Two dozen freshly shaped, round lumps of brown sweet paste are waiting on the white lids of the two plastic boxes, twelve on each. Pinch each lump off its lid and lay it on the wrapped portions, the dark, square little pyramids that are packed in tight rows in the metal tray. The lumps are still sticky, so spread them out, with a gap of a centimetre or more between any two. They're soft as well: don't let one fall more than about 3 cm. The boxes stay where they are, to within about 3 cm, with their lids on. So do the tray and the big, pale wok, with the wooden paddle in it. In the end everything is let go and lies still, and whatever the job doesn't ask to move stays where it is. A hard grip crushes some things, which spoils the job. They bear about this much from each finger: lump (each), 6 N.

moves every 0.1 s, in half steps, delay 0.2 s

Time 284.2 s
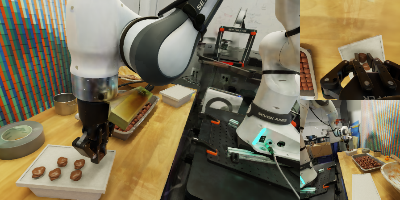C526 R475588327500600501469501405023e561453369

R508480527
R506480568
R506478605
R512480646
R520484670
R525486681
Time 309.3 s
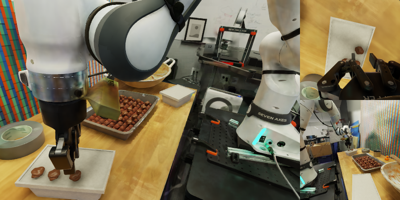C526 R463584316500600500520500402037e554460367

R504502502
hold
hold
hold
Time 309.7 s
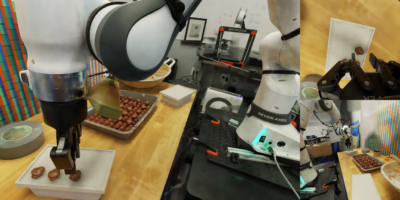C526 R464584317500600501520500402037e554460367

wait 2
R493512498
R489522496
R489538496
R488552497
R486558495
R485556494
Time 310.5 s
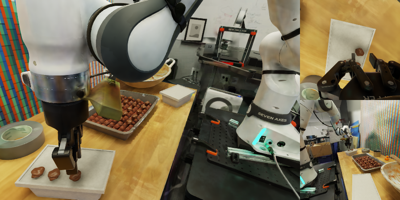C526 R464585317501600501520501402037e554460367

R484546492
R481536492
R485526494
R490520497
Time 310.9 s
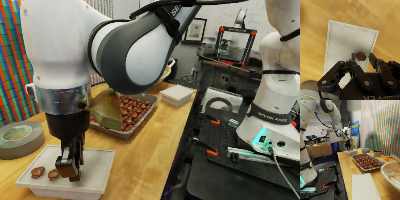C526 R465591317502600500520500402037e552462367

R490516497501498504487
R489516498501498504487
R488514497501498504489
R486514498502498506500
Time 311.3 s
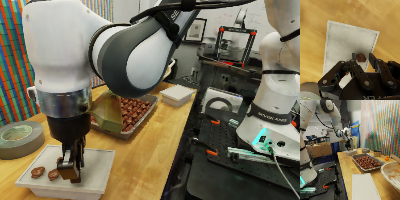C526 R466592317502600500520499402030e551463367

R486514498502498506500
R486514498502498506500
R488512497
R490512497
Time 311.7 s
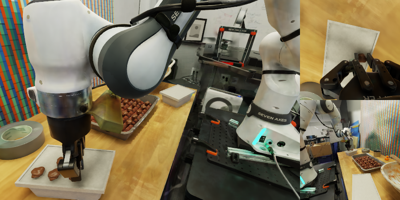C526 R465592317502600500520500402024e551463367

R492510496
R493506498
R494504499
R500492500
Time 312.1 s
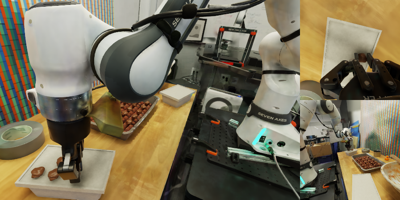C526 R465593317500600501522501402024e551463367

R507484502
R507472502
R507460502
R501456502
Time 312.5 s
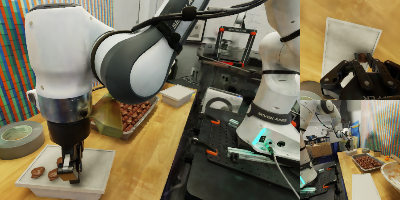C526 R464594317500600501521501402024e551463366

R499454498
R502462499
R507470500
R514478502501500494500
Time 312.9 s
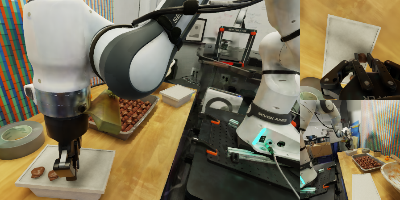C526 R463591317498600500521501402024e552463367

R517480502500500493500
R517480502500500493500
R516480501
R510484500
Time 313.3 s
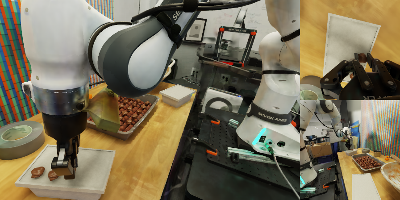C526 R462590317498600501521501402024e552462367

R507490500
R504498502
R504504502
R501506502
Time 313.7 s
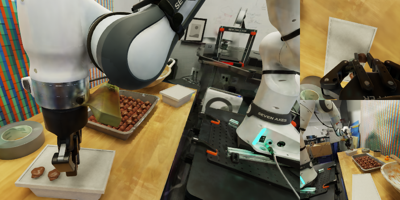C526 R464587317500600501520501402024e553461367

R503506500
R502504499
R502504499
hold
